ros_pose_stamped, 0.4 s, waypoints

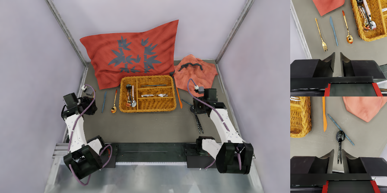R 234 -304 93, 52 9 -85, 18 -98 1, 28. L 235 355 137, 68 -18 -71, -25 -97 1, 18. Camera -165 -2 963, 50 4 -86, 0 -100 -4
right_pose: {position: {x: 0.2338, y: -0.3036, z: 0.0934}, orientation: {x: -0.959, y: -0.086, z: -0.271, w: 0.020}}
right_gripper: {position: 0.0277}
left_pose: {position: {x: 0.2352, y: 0.3548, z: 0.1371}, orientation: {x: 0.918, y: -0.117, z: 0.375, w: 0.053}}
left_gripper: {position: 0.0185}

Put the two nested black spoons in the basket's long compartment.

right_pose: {position: {x: 0.2221, y: -0.3099, z: 0.0782}, orientation: {x: -0.963, y: -0.101, z: -0.248, w: 0.028}}
right_gripper: {position: 0.0284}
left_pose: {position: {x: 0.2351, y: 0.3547, z: 0.1369}, orientation: {x: 0.918, y: -0.117, z: 0.374, w: 0.054}}
left_gripper: {position: 0.0182}
